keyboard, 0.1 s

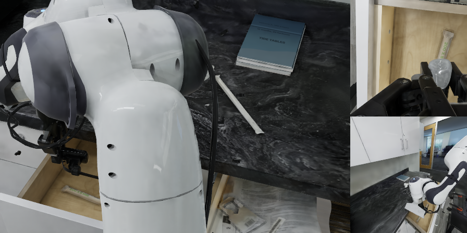R -262 865 830, -4 99 -13, 21 14 97, 24. Camera 871, 0 67 74, 100 0 0

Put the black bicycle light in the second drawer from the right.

> f7 x24
